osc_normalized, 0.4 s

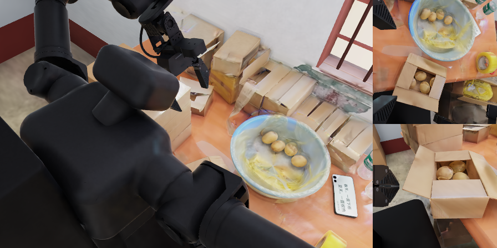R 61 -148 106, 26 69 -67, -30 -60 -74, 0. L 282 23 336, 8 -44 -90, -100 0 -9, 108. Camera -174 -377 1011, 45 42 -79, 69 -73 0

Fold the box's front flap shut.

[0.197, -0.002, 0.044, 0.033, 0.187, -0.001, 1.00, 0.000, 0.000, 0.000, 0.000, 0.000, 0.000, -0.99]
